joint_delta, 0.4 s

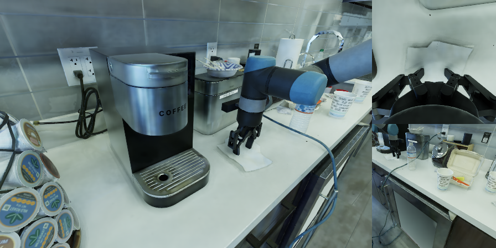R joints -177 -56 92 -126 -90 3, 649 172 11, 1 0 -100, 0 -100 0, 60. Camera 362 633 378, 71 -53 -47, -59 -80 1

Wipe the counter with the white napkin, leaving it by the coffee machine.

R525511483510500526499
